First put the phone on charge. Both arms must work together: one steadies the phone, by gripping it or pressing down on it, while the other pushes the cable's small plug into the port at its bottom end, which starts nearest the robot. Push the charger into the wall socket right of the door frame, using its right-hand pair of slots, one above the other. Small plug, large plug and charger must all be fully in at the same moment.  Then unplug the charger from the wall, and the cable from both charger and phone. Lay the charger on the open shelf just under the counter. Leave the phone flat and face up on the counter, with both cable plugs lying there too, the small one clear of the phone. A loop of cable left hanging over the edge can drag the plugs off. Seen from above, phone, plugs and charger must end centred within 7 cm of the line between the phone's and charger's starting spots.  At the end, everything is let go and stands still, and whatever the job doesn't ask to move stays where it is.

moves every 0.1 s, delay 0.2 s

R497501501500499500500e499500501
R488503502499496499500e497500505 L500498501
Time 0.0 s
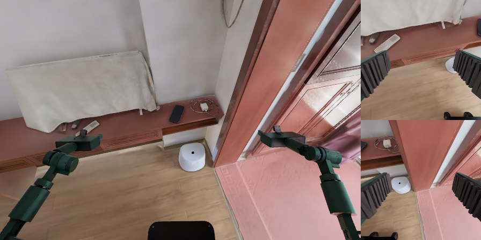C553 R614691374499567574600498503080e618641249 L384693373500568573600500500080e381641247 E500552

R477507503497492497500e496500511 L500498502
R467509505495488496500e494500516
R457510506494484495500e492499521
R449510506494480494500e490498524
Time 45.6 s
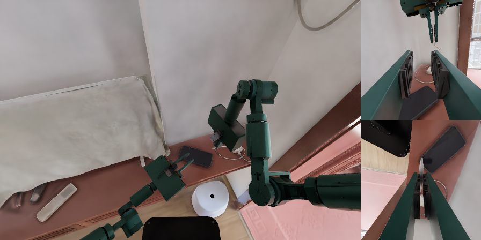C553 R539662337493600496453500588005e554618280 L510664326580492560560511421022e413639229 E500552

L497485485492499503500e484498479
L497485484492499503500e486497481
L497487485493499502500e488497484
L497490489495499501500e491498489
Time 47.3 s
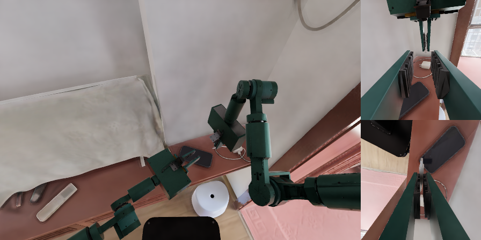C553 R539662337493600496453500588005e554618280 L519654326582516555554511417022e405641236 E500552

L521510510503510516500e503497554
L513510507503508513500e502495541
L507506505502505508500e501496525
L502502502501502503500e501499510
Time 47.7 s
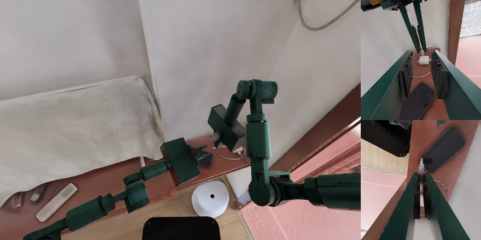C553 R539662337493600496453500588005e554618280 L528658331584532544537527411022e406641256 E500552

hold
hold
hold
hold
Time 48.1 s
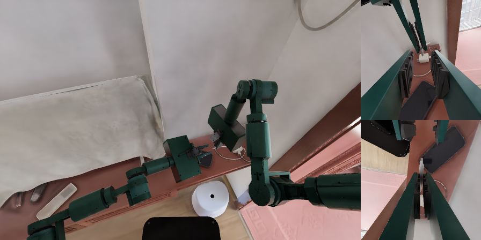C553 R539662337493600496453500588005e554618280 L528659331583535543535528411022e406640261 E500552

L502501501
L502502501
L503502501
L505502501
L504501502
L502501501
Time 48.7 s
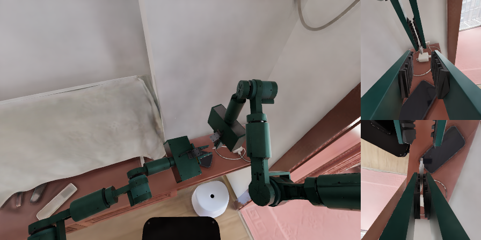C553 R539662337493600496453500588005e554618280 L529660331583535543534528410022e407640261 E500552

L502501501
L503501502e499499507
L504501502e499499508
L503502501
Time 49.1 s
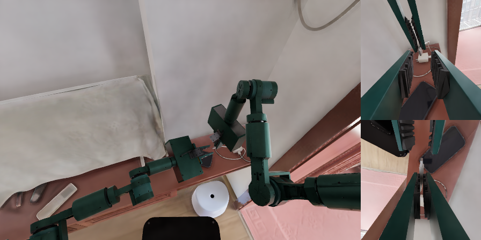C553 R539662337493600496453500588005e554618280 L531660332583535543535528410022e408640262 E500552

L503502501
L502501501
L503500502
L503501502
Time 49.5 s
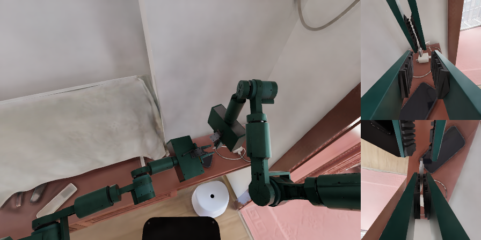C553 R539662337493600496453500588005e554618280 L532661333583535543534528410022e408639264 E500552

L503501501
L503502501
L503501501e499499507
L502500501e498499508
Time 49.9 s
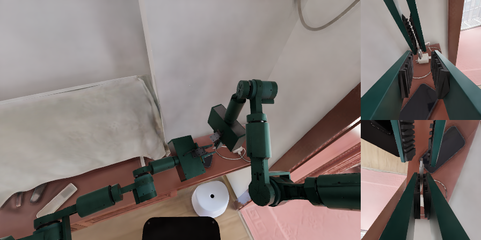C553 R539662337493600496453500588005e554618280 L533662333583535543534528410022e409639265 E500552

L501500501501500500479
L500500501500500500479
L500500500500500500488
L500501500500500500495
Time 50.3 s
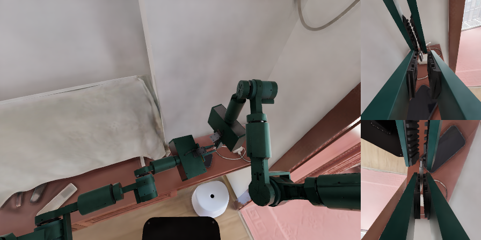C553 R539662336493600496454501589005e554618280 L533662334583535543535528411006e409639266 E500552

L501501500500500500495
L500500500500500500495
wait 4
R500501500500500500521
R500501500500500500521
R500500500500500500514e514507507
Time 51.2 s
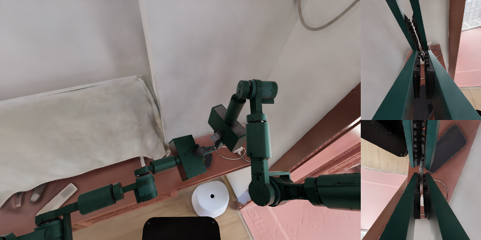C553 R540662336493600496454501589010e555619280 L534662334583535543535528411006e409639266 E500552

Re518509509
R501501500498500503500 L500500500515506508495
R500501499496500507500 L500500500530512516495
R499501499496500508500e522509513 L500501500534514517495
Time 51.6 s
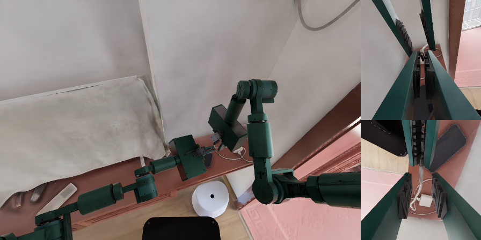C553 R539662336491599495454501589025e559621282 L534662333583535543529538412006e408638268 E500552

R499501499496500507500e527511514 L500501501534514517495
R501501499496500507500 L500500501535514518495e490491528
R501500499496500507500 L500500501534514518495e490490529
R500500498495500507500 L499500502534514518495
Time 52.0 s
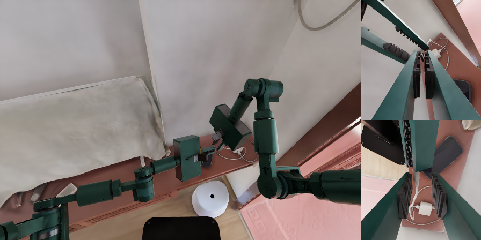C553 R538663336478597488454500589025e564622286 L534662333583535543491585448006e404635278 E500552

R500500498495500508500e523508510 L499500501534514517495
R501500499498500505500e522508508 L499500501519508509495
R503500499 L500500501504501502495
R501500497
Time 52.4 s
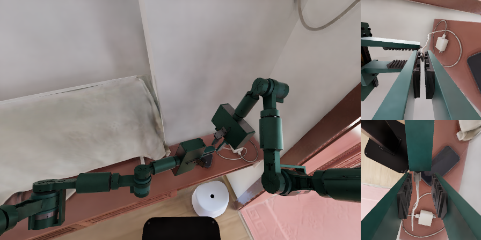C553 R539663337470594485454500589025e567623287 L533662334583535544469594485006e402632286 E500552

R501500498
R501500498
hold
hold
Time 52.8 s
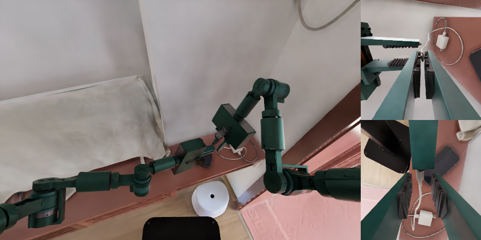C553 R538663336469594485454500589025e569624288 L533662334583535544469594485006e402632286 E500552

hold
hold
hold
hold
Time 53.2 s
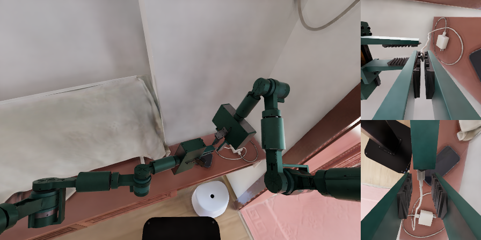C553 R538663336470594484454500589025e570624288 L533662334583535544469594485006e402632286 E500552

hold
R500501500
R500502500
R500503499e511504503
R500503499e514505504
R501503500
R500501500500500499475
R500501500500500500475
R500501500500500500484
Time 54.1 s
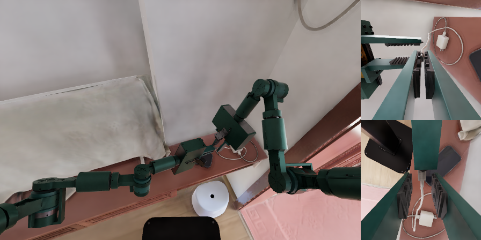C553 R538664336470594484454500589015e573625289 L533662334583535544469594485006e402632286 E500552

R500500500500500500491
R500500500500500500491
R500501500500500500491
hold
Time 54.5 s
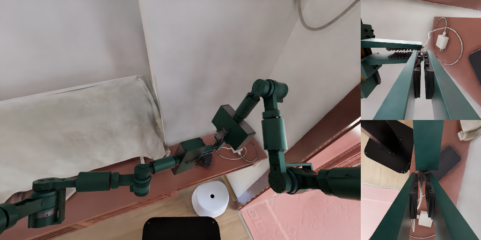C553 R538664336470594484454500589010e573625289 L533662335582535544470594483005e402632287 E500552

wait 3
L500500501500500500518
L500500500500500500518
L498500499498500499511
L497499499
